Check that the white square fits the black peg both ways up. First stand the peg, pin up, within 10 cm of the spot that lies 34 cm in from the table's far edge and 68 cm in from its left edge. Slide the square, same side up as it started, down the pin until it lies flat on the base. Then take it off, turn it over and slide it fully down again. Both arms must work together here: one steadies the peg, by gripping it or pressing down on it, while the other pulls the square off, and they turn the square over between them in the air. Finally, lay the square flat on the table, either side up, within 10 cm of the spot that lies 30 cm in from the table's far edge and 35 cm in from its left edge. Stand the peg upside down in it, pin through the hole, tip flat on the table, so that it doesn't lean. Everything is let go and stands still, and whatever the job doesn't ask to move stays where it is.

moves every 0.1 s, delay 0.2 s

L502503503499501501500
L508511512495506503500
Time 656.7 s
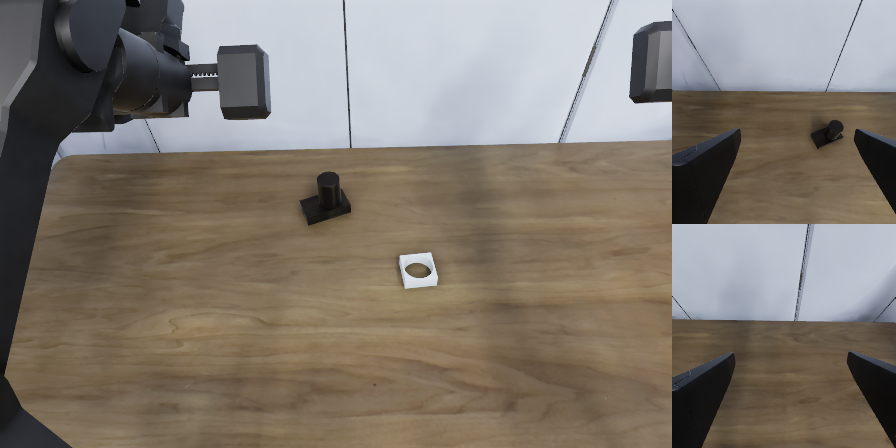C548 R582565354504561579600498497086 L459568358504564577600500496086

L515522524491512506500
L523534533487517508500
L529545537484521509500
L535553538483524510500
L537560535483525509500
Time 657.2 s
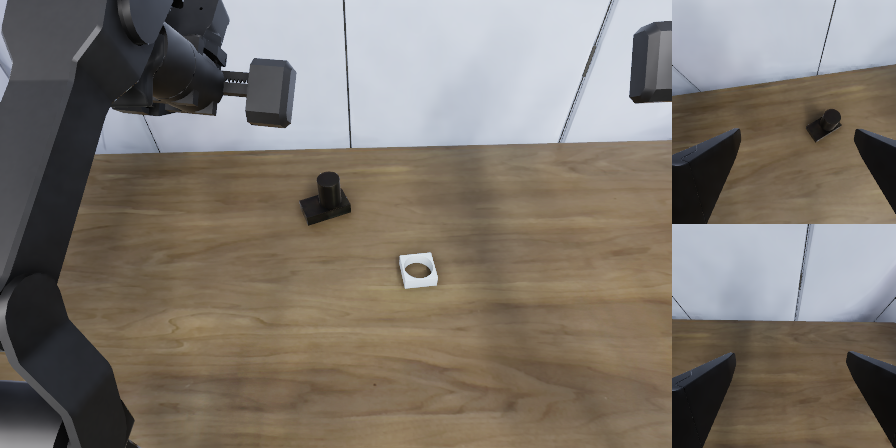C548 R582565354504561579600498497086 L467581370512577563596506474086

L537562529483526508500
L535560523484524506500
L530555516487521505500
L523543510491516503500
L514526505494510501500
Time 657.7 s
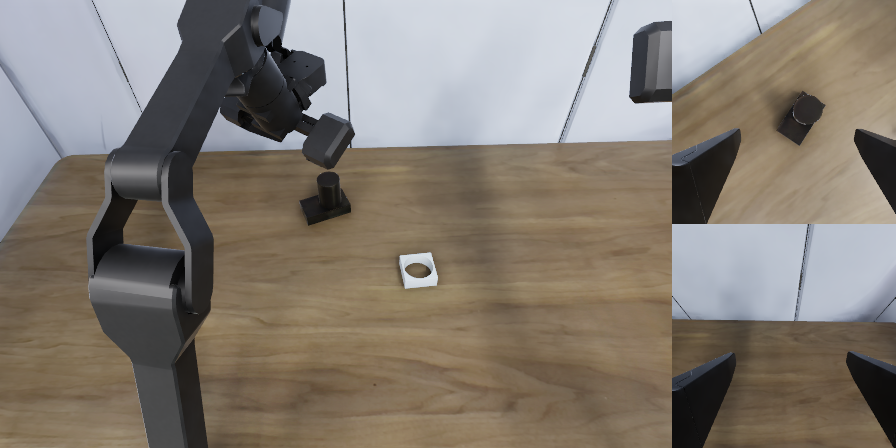C548 R582565354504561579600498497086 L485611382522593530576503435086

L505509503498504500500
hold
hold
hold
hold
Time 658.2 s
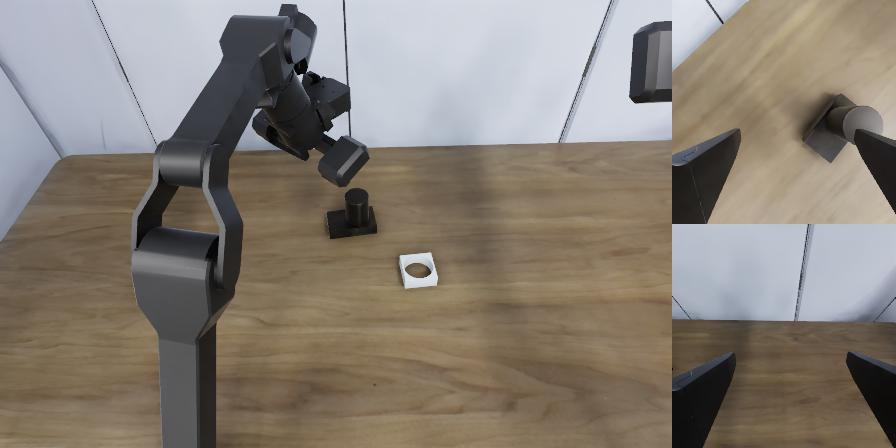C548 R582565354504561579600498497086 L488618383524594523570500428086

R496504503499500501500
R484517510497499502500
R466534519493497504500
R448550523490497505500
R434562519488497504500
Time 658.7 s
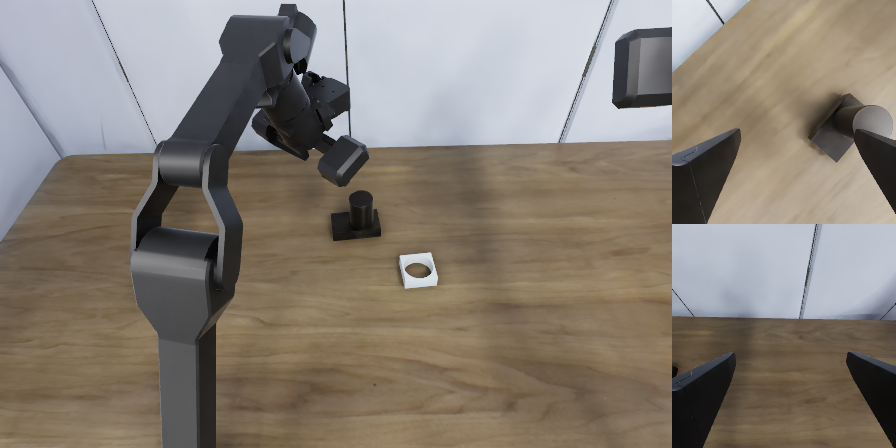C548 R575572358501565576600500499086 L488618384524594523570500428086

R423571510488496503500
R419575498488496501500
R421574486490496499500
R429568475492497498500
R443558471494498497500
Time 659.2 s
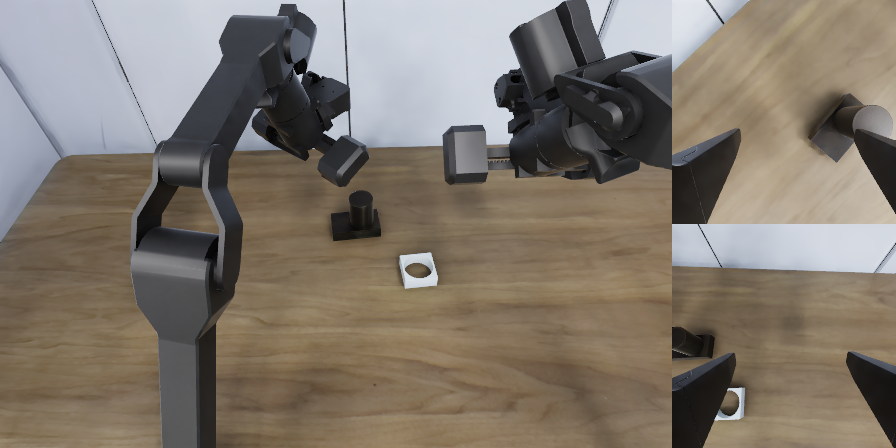C548 R537607360494579561600503505086 L488618384524594523570500428086

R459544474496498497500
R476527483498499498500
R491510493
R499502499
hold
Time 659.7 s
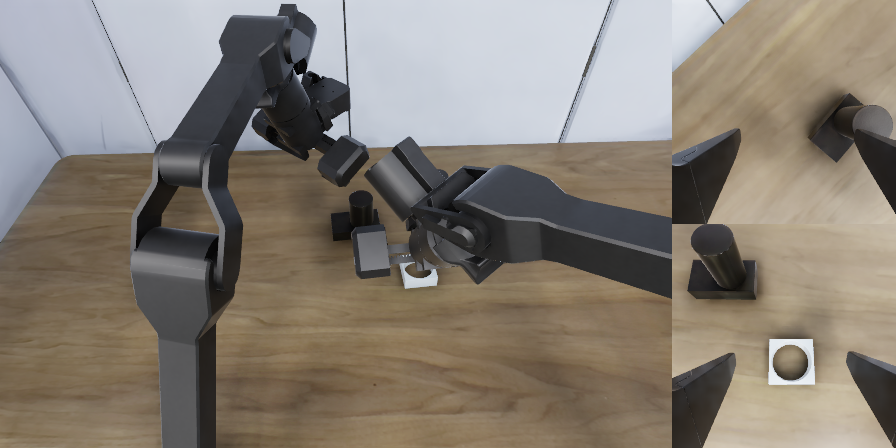C548 R519626349496583556600499508086 L488618384524594523570500428086

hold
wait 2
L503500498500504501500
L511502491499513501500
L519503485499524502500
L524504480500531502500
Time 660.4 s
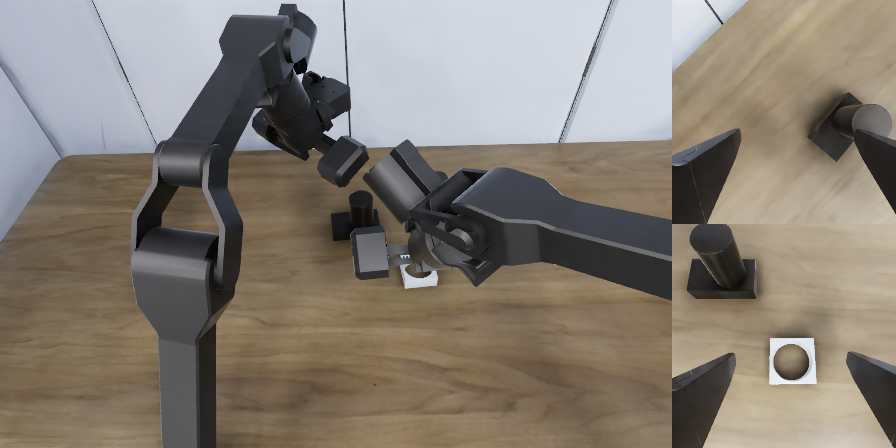C548 R520626349496583556600499508086 L489618382525594522565500424086

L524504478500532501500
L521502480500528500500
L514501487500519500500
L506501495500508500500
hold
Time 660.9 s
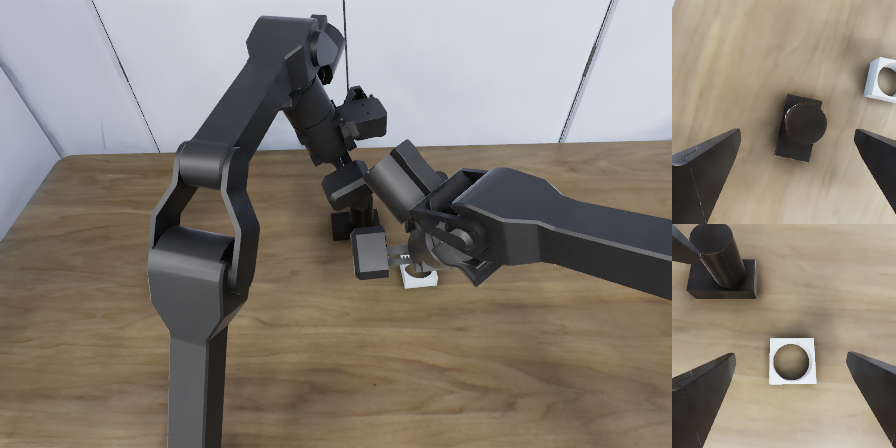C548 R520626349496583556600499508086 L500619373532594507522500403086

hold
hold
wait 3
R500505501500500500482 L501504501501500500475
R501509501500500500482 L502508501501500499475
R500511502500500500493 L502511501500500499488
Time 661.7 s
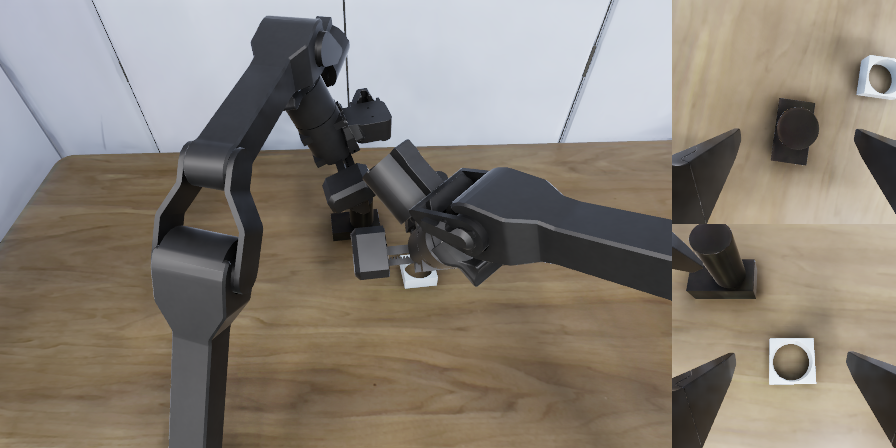C548 R520627350496583556600500507076 L500619373532594507521500402073

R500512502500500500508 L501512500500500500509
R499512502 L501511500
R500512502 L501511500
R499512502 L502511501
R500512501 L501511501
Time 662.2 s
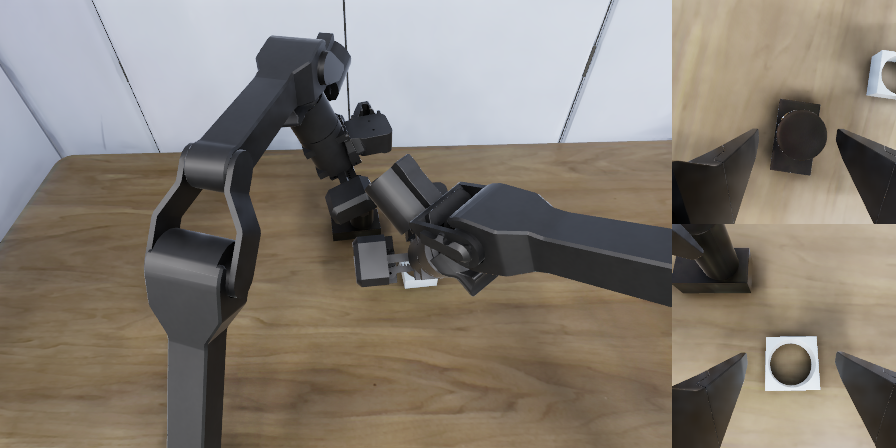C548 R520632350496582556600500507068 L500625373533594507521500402059

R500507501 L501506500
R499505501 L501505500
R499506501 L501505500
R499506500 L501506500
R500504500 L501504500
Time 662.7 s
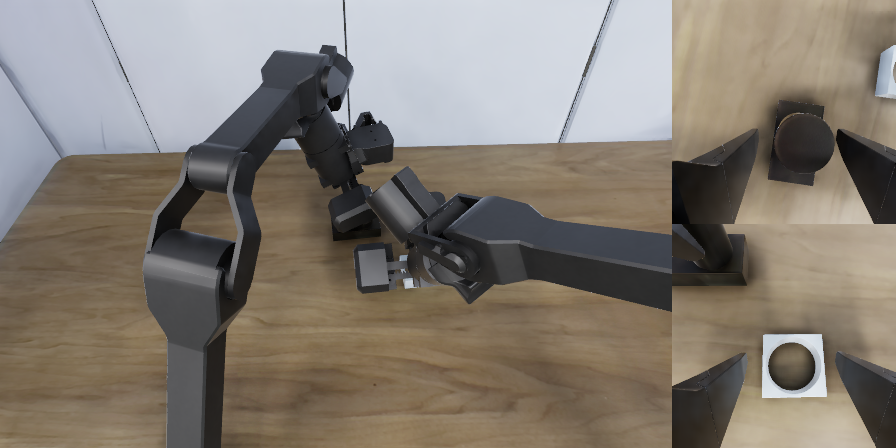C548 R520637351496582556600500507068 L501629373533594507521500402059

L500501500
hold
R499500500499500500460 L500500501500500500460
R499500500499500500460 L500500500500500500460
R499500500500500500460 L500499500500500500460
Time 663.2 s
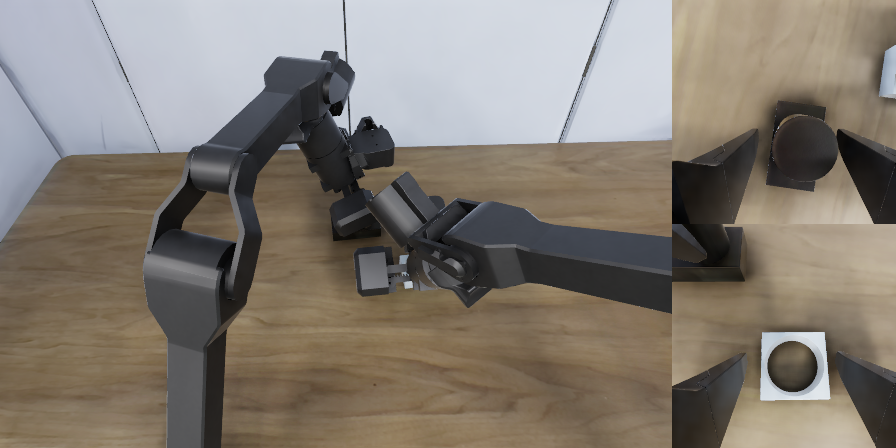C548 R520638351496583556600500507053 L501630373533594507521500402046

R500500500500500500460 L500500499499500500468
R500497500500500500460 L500498500500500500469
R501494500500500500460 L500497500500500500469
R500492500 L500497500
R500492500 L500496500
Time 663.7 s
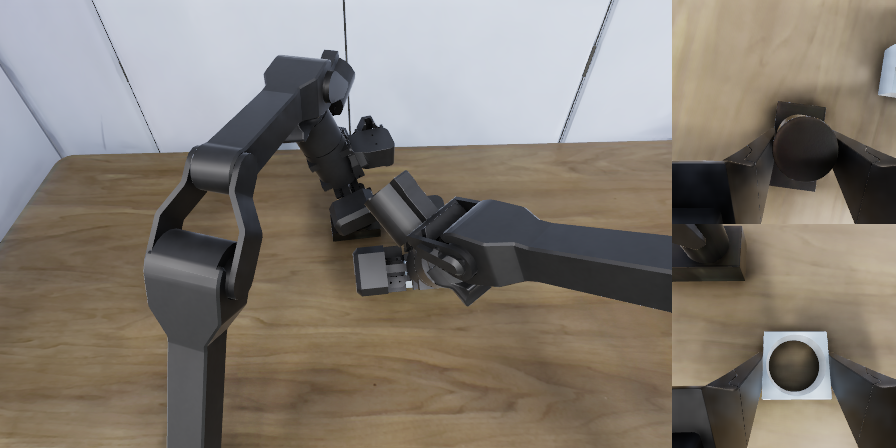C548 R520637351496583556600500507041 L501630373533594507521500402032

R499494500 L500498500
R499491500 L500496500
R500488500 L500494500
R500486500 L500492500
R500486500 L500492500
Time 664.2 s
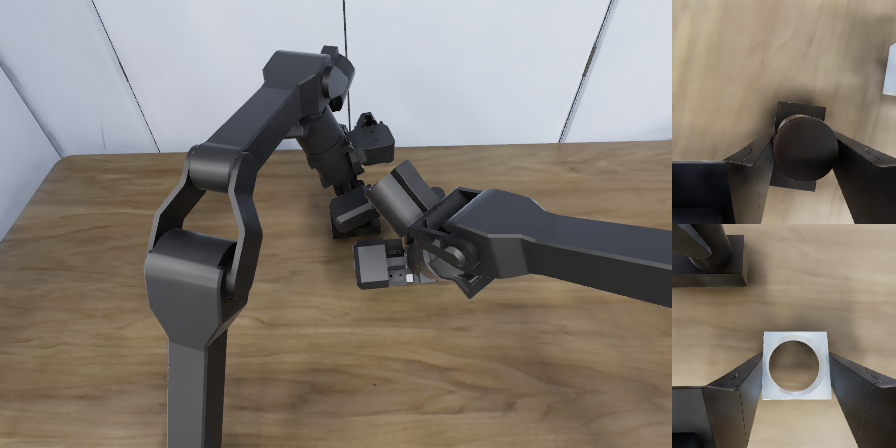C548 R520633351496583556600500507041 L501628373533594507521500402032

R500492500 L500495500
R500497500
hold
hold
hold
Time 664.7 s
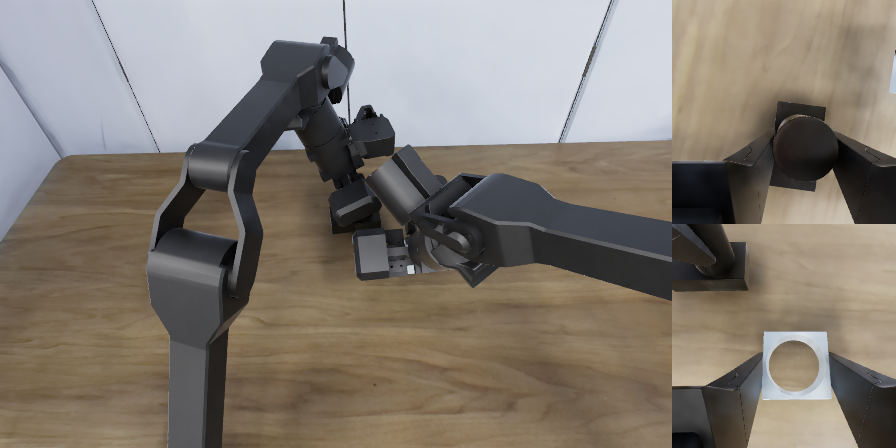C548 R520629351496583556600500507041 L501626373533594507521500402032

R505497500500501500490
R510497499500502500490
R513497499
R513498499500503500490
R513497500500503500490
R514497500500503500490
R514497499500503500490
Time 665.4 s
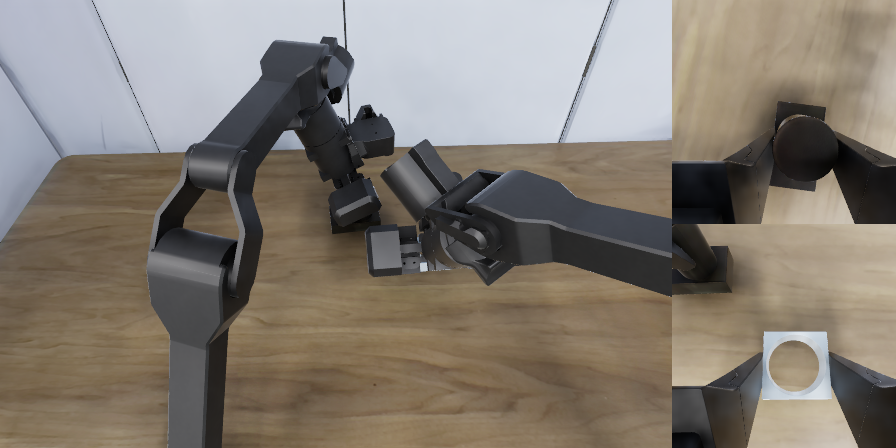C548 R525628351498583556600500503041 L501626373533594507521500402032

R514497499500503500490
R513497499500503500490
R513497499500503500490
R513497499500503500490
R514497499500503499490
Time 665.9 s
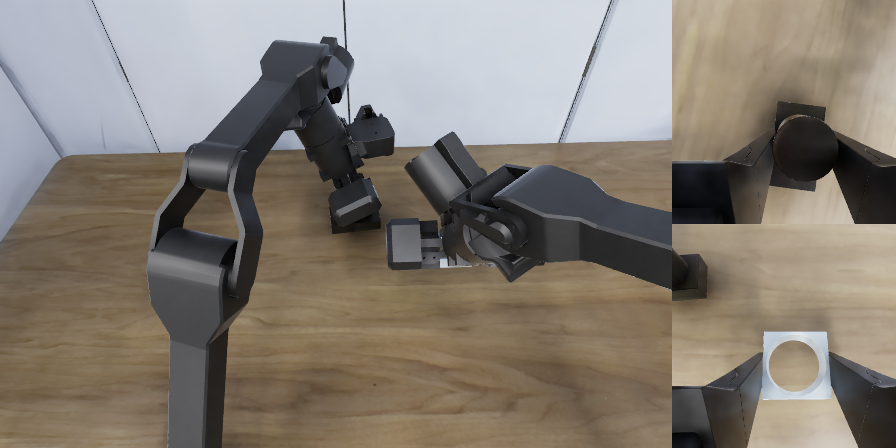C548 R532626351501583556600500498041 L501626373533594507521500402032

R514498499500503499490 L501500496497493501490
R514497499500503500490 L503501491493486502490
R513497499500503500490 L504501488492482503490
R513497499500504500490 L503501489493482503490
R513498499500504500490 L503500489493481503490
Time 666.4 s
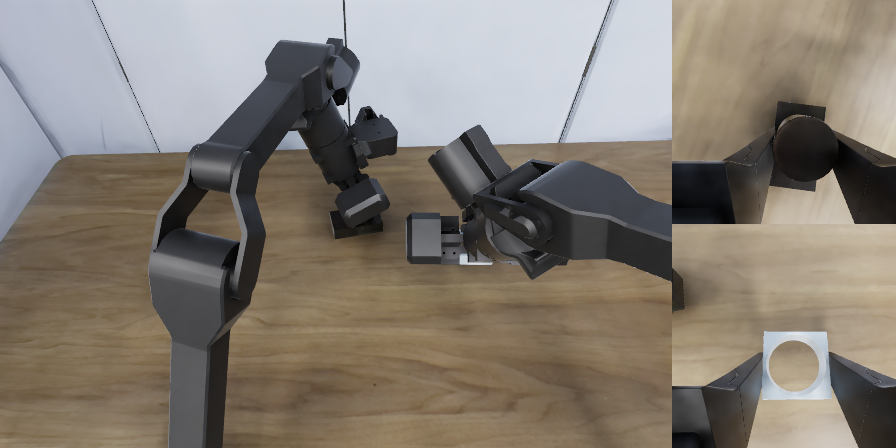C548 R539624351504582556600500493041 L502626370529596505536494407032

R514498499499503500490 L503501489493481503490
R514497499499503500490 L502500489494482503490
R514497499500503500490 L501501489494482503490
R513497499500504500490 L501501489494481503490
R513498499500504500490 L501501489495481504490
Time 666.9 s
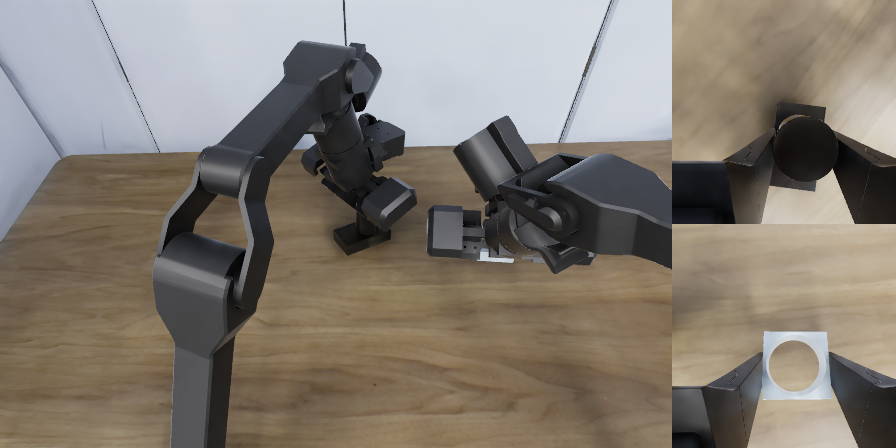C548 R545623350507583556599500487041 L504626365521598503563488423032

R513497499500504500490 L501501489496482504490
R514497499500504500490 L500501489496481504490
R514497499500504500490 L500501488496481504490
R514497499500504499490 L501501488496481504490
R514497499500504500490 L501501488497481504490
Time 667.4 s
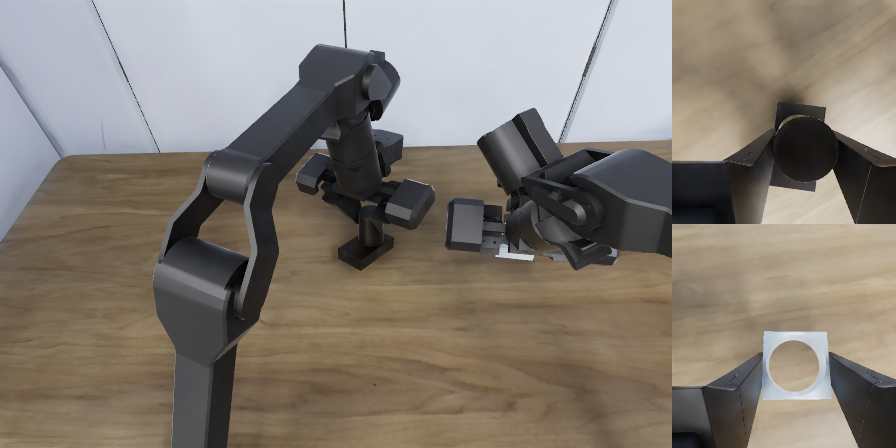C548 R552621350511583555598500481041 L505626360513599501585489449032

R514497499500504500490 L501500489498481504490
R514497499500504500490 L502500489498481504490
R513498499500504500490 L503501488498481504490
R513497499500504500490 L502501488498481504490
R513497499500504500490 L502501488499481505490
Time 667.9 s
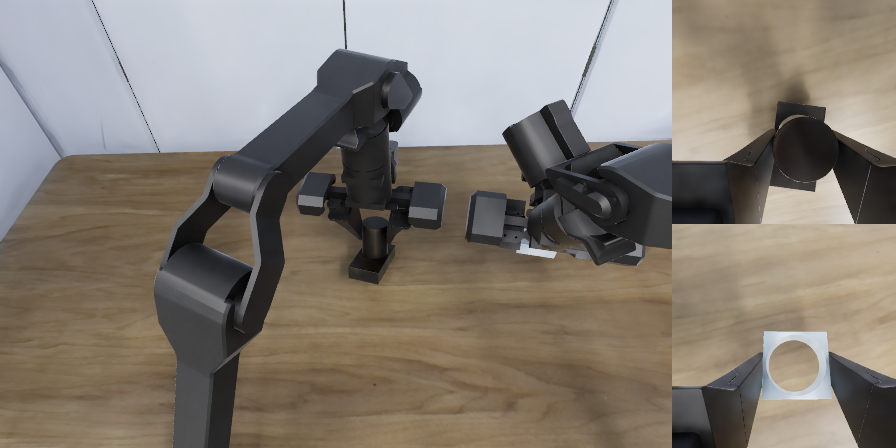C548 R559620350515583554597500474041 L506626354505600501598495480032

R514497499499504500490 L503500488500481505490
R513497499500504500490 L503501488501481504490
R514496499500504500490 L503500488501481504490
R513497499500504500490 L504501488502481504490
R514497499500504500490 L505500488503481504490
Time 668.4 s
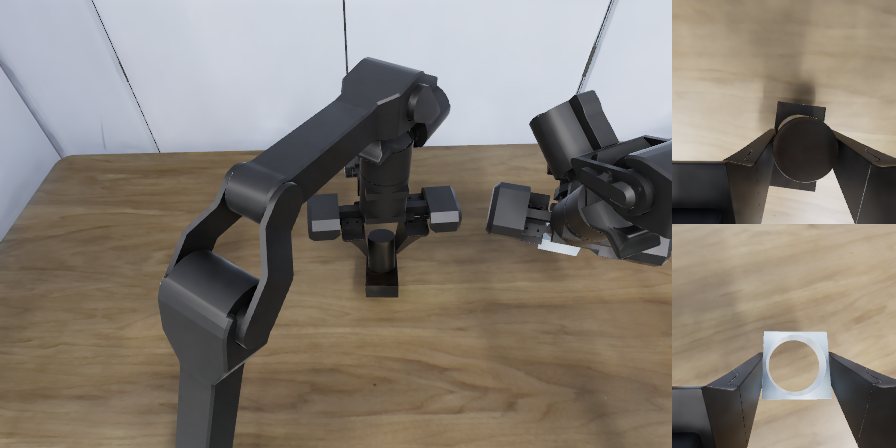C548 R565618349519583553595500467041 L507626349496600502599504512032

R513497500500504500490 L505500488503481503490
R514496500500505500490 L505500488504481503490
R513496499500505500490 L505500488504482503490
R513497499500504500490 L505501488505483503490
R513497499500504500490 L506501488505483502490
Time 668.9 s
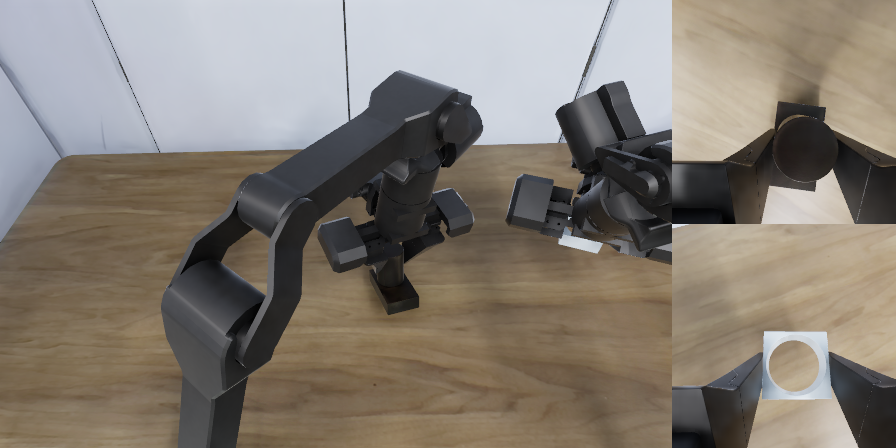C548 R572617349523583551592500460041 L510626342488599506590509544032

R514497499500504500490 L505501488506483502490
R513496499500505500490 L506500488506483502490
R508497500500503500490 L506500489506484501490
R502499500 L506500489506485501490
L503500493504490501490
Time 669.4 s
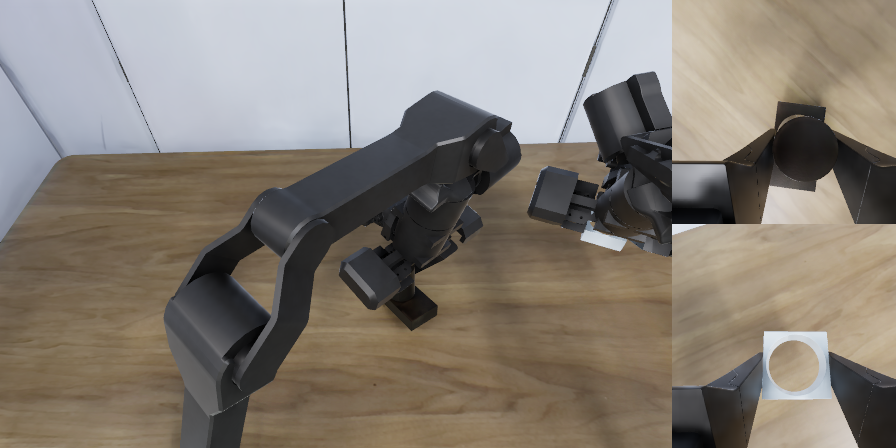C548 R578615349526583550589500454041 L513626337481598511573506568032

L503500494504491500490
L504500493505491500490
L505500492505490500490
L503501494504491500490
L503500494504492500490
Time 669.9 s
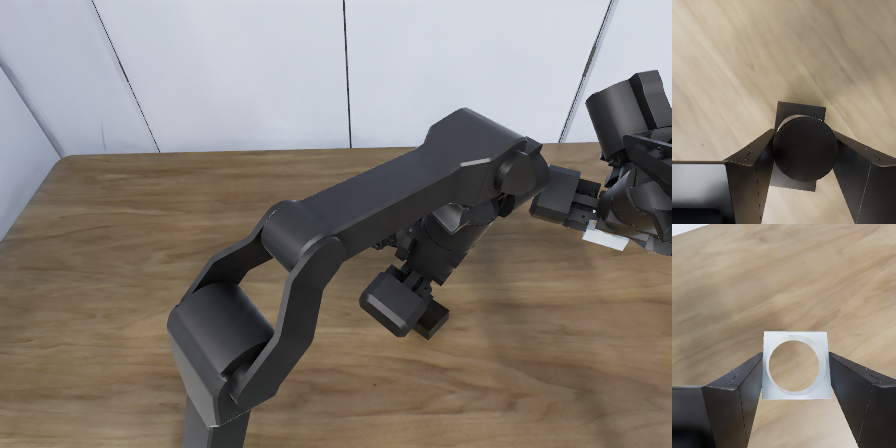C548 R578615349526583550589500454041 L515626333478596516560500580032

L503500494504492500490
L503500495503493500490
L501502498501496501490
L500504499
L500505500
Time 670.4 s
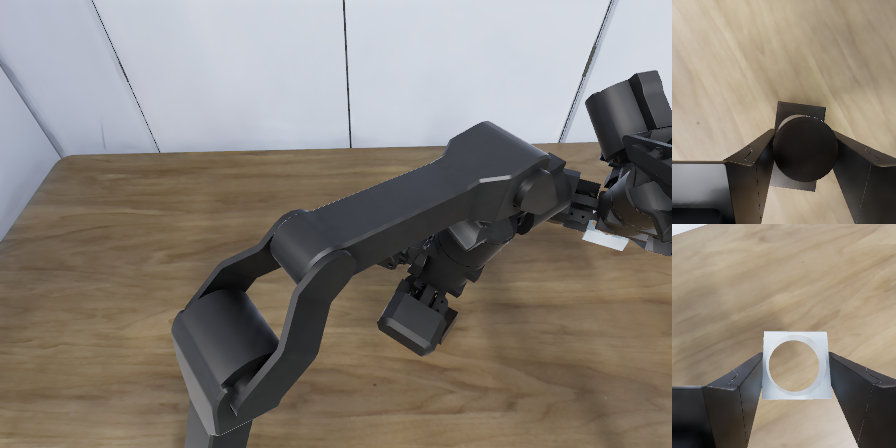C548 R578615349526583550589499454041 L516626331475595519550496587032

L500505500500500502490
L500504500
L500504500499501501490
L499504500499500501490
L500504500499500502490
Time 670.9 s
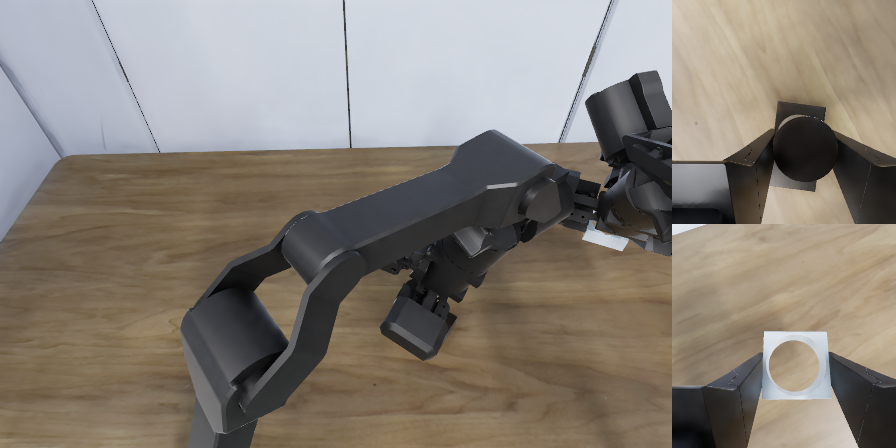C548 R578615349526583550589499454041 L516628331473595519550497586032

L500504500499500502490
hold
hold
L500500500500500500533
L500499500500500500533
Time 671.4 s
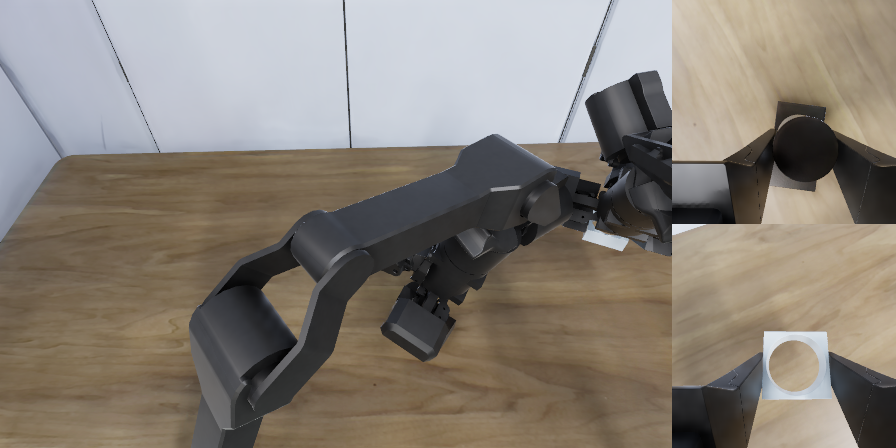C548 R578615349526583550589499454041 L517630331472594517551499586032

L500498500500500500532
L500497500501500499511
L500496500
L500496500501500498500
L499496500
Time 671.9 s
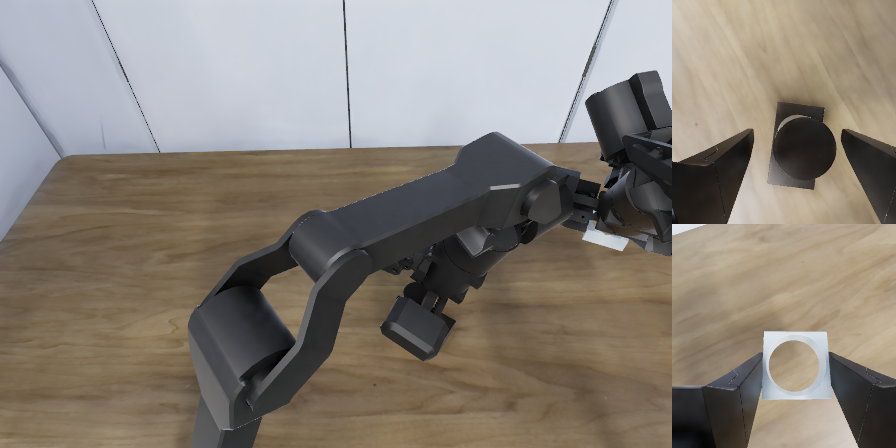C548 R578615349526583550589499454041 L516629331472594518551499586064

L499498500
hold
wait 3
L501494499501500498500
L503489499503500496500
L503486499503501495500
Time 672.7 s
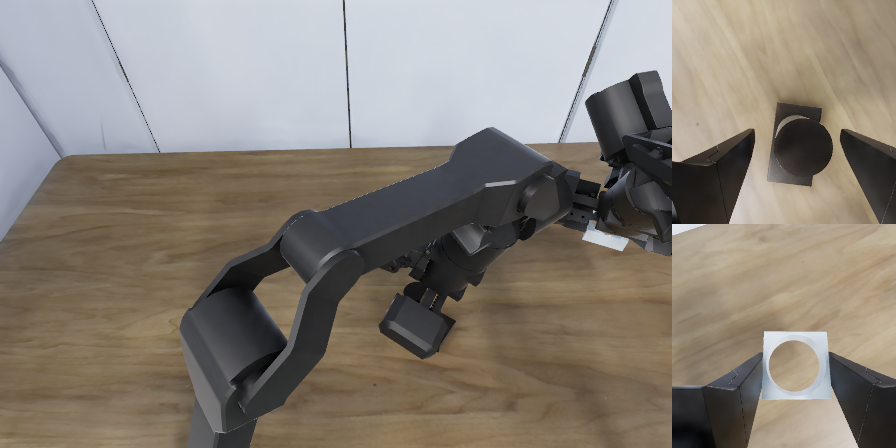C548 R578615349526583550589499454041 L516627331474595519550497586064

L503486499502501496500
R495500498500498500490 L499487499500505497500
R490500497500496500490 L495488499498509497500
R487500497500494500490 L490493499496512499500
R487501497500494500490 L488497499494513500500
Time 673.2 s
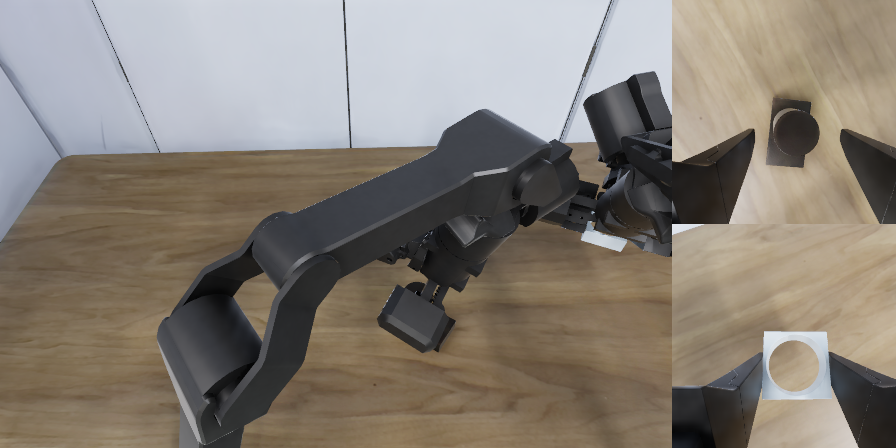C548 R576615348525583550590500456041 L517621330482596522555492583064

R487500497500494500490 L487500500494514501500
R487500496500494500490 L487500500494514501500
R486500496500494500490 L486501500495514500500
R487501496500494500490 L486500500495514499500
R487500497500494500490 L487500500496514498500
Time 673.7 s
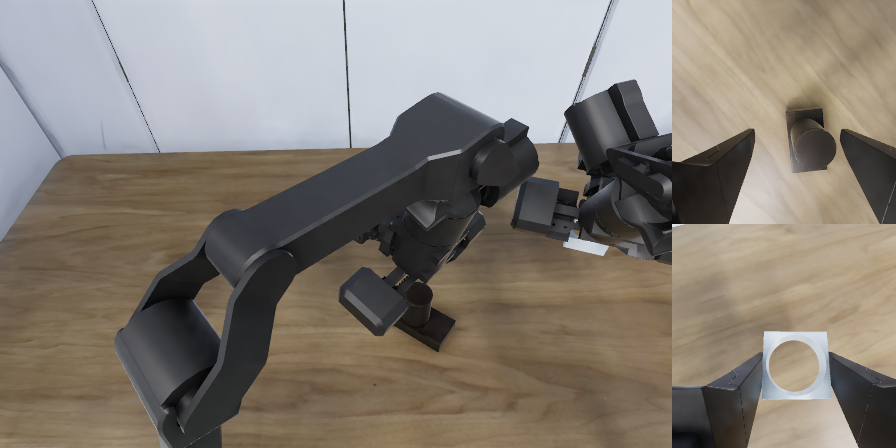C548 R570615346519583552594500466041 L511620330487598515573499568064

R487500496500494500490 L487500500497514497500
R486500496500495500490 L487500500498515496500
R486500496500495500490 L487500501499515496500
R487499497501494500490 L487500501501516496500
R487499497501494500490 L487501500502516496500
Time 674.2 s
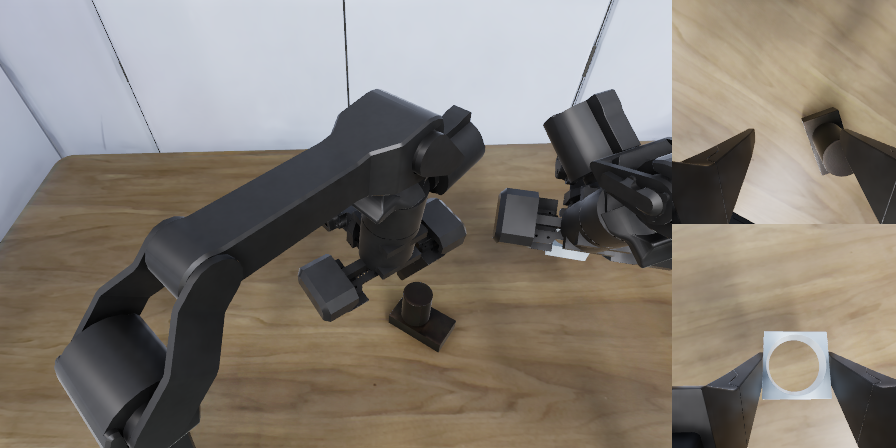C548 R563616345514583554597500475041 L504620330496599512587497548064

R487500496500494500490 L487500500502516495500
R487500496500494500490 L487500501502516495500
R487500496500494500490 L487500501504517496500
R487500496500494500490 L487501500505518496500
R486500496500495500490 L488500500506518496500
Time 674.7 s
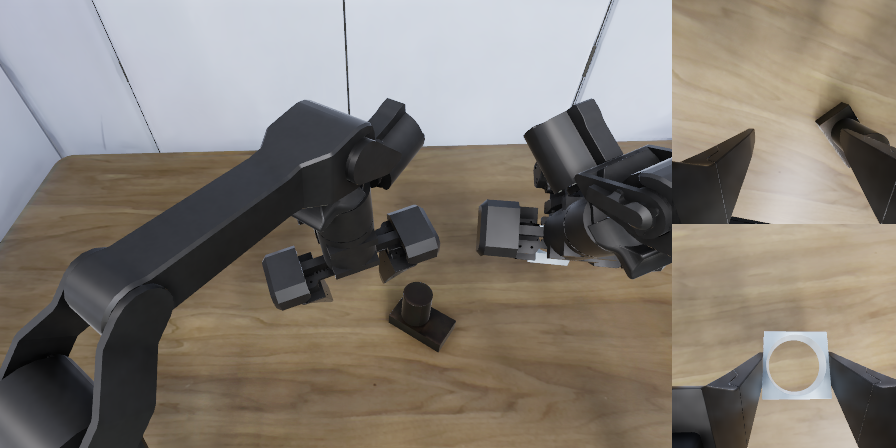C548 R556616343508583555599500485041 L498620330509599514597488522064

R486500497500495500490 L488500500506518496500
R487499497500494500490 L489500500507518497500
R487499497500494500490 L489500501508518498500
R487499496500494500490 L490500501509517498500
R487499496501495500490 L490499501509517498500
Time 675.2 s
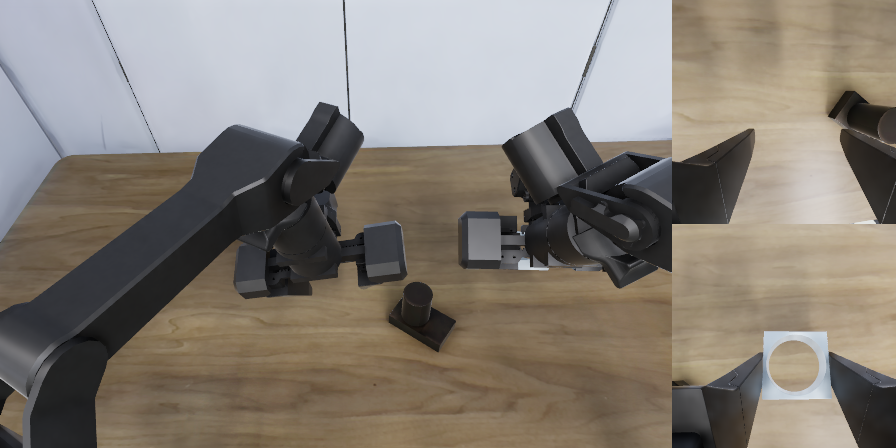C548 R549616341503583556600500495041 L492619331521596520598480490064

R486500496500494500490 L490500500510516499500
R486500497500494500490 L490500500511516500500
R487500497500494500490 L488500500511514501500
R487500496500495500490 L486500500510512501500
R487500496500495500490 L486500500509510501500
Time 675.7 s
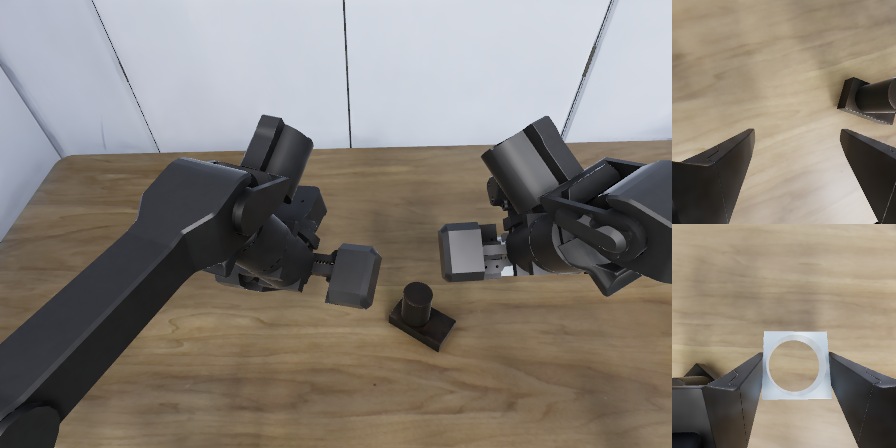C548 R543616339497583556600500505041 L486619331531591529590482460064

R487500496500495500490 L487500500509509501500
R487500497500494500490 L487500500510509502500
R486500497501494500490 L487500500511510502500
R486500497501495500490 L486500500511510503500
R487500496500495500490 L486501500511509504500
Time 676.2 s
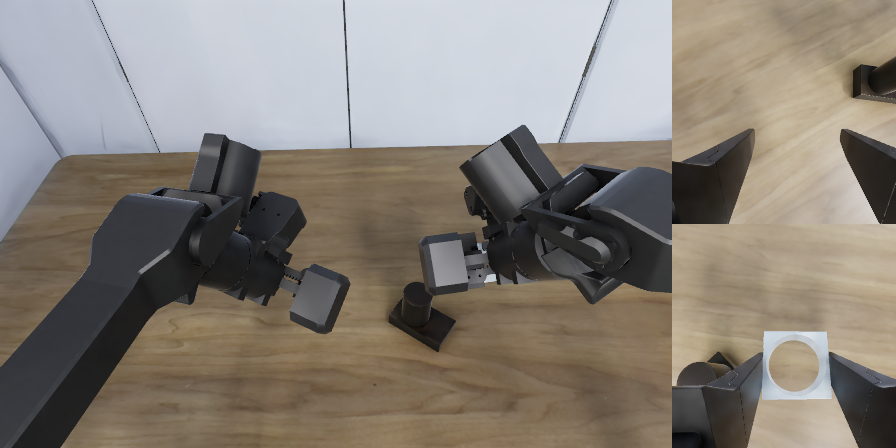C548 R536616337492583555599500514041 L480619331535585538582492444064

R487500496500495500490 L492501500507505503500
R487499497500495500490 L498501499503502501500
R486500497500495500490
R487499497500495500490
R487499496500495500490
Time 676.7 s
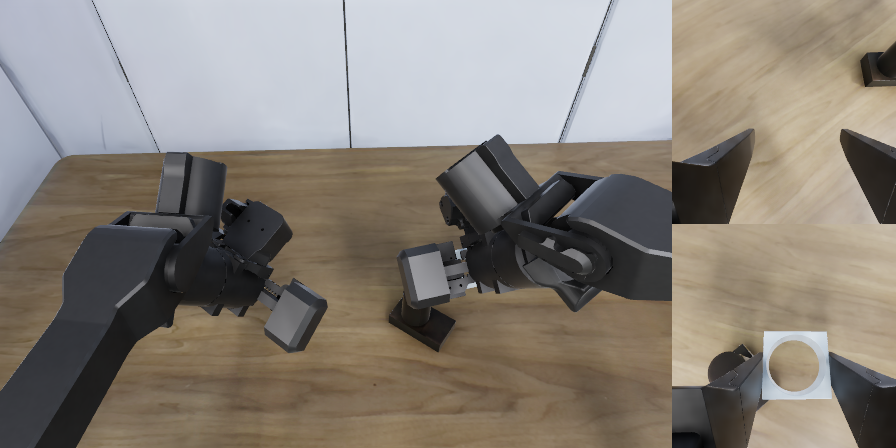C548 R529617336488583554597500522041 L476619331536582544577500436064

R488499497500495500490
R492500498500497500490
R492500498501497500490
R491499498501497500490
R491500498500497500490
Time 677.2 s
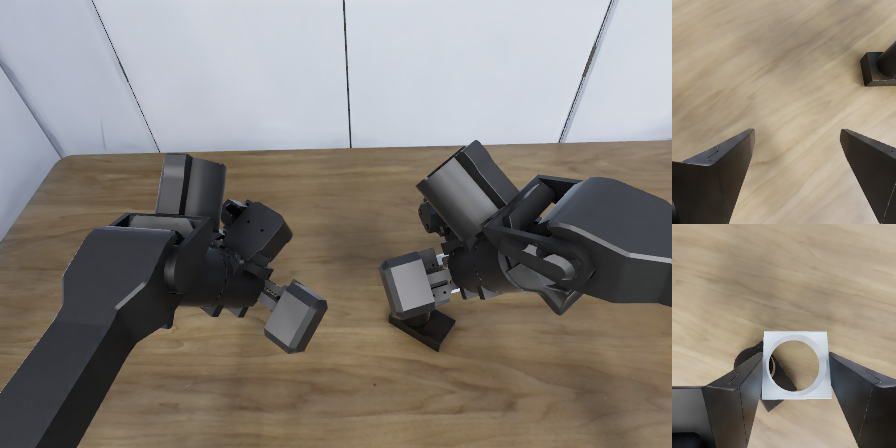C548 R524617334484583553596500529041 L476619330536582544577500436064

R492500498500497500490
R493500498
R493499498500497500490
R494499499
R496500499
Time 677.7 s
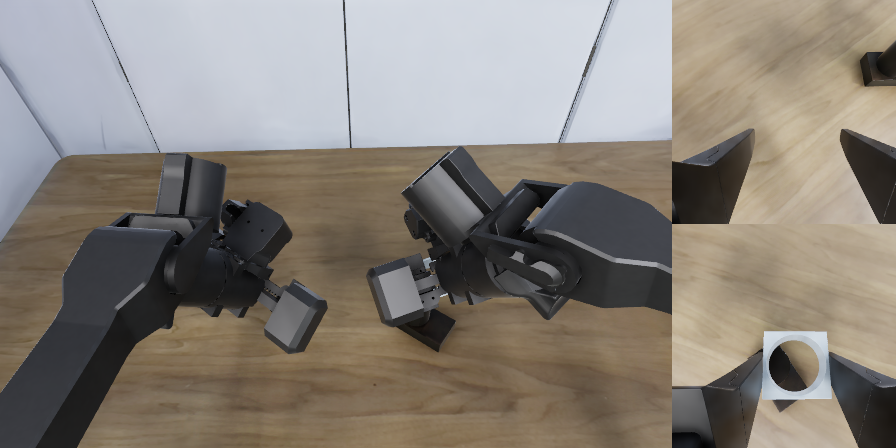C548 R520617333481583553594500534041 L476619330536582544577500436064

R496500499500498500490
R496500499
R495499499
R496500499500499500490
R496499499501498500490
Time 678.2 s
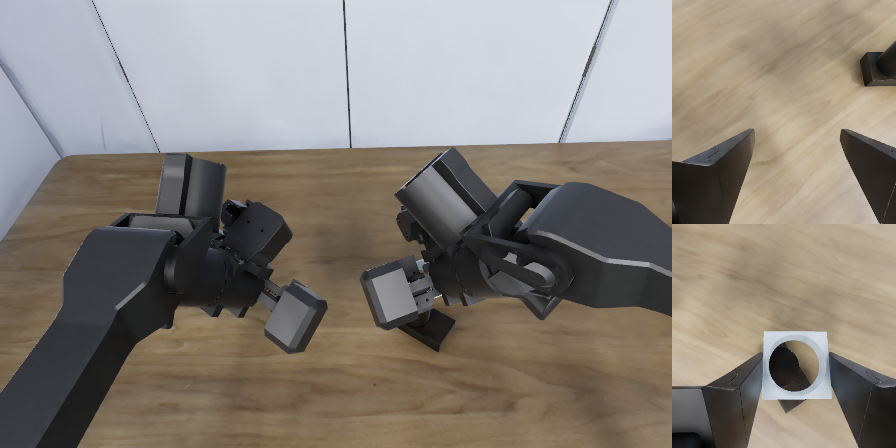C548 R518617332480583552593500536041 L476619330536582544577500436064

R496500499
R497500499
R498501499
R498501500500499500490
R498503500
